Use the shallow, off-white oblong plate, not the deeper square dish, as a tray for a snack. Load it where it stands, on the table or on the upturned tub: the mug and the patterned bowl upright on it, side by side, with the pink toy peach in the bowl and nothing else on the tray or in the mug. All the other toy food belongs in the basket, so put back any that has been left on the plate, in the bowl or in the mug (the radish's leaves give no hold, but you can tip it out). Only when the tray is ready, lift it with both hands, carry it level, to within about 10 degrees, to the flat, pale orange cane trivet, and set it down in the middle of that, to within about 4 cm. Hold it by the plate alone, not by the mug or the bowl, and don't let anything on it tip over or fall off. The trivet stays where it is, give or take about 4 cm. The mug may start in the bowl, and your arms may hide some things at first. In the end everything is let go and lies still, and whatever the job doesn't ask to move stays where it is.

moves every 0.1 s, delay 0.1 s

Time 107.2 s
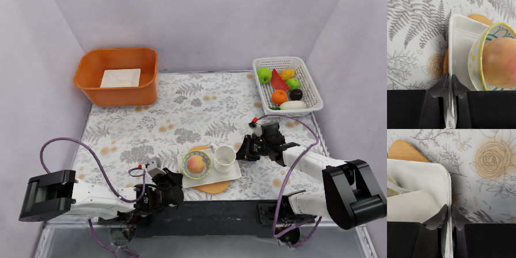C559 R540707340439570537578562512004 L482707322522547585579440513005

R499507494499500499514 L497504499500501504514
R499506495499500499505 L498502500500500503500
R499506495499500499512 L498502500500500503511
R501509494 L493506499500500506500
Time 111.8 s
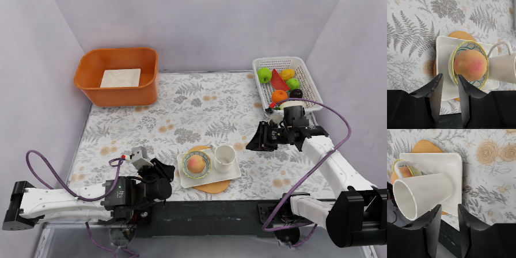C559 R551685341438570535577562512023 L475684320522547585580441512022

done
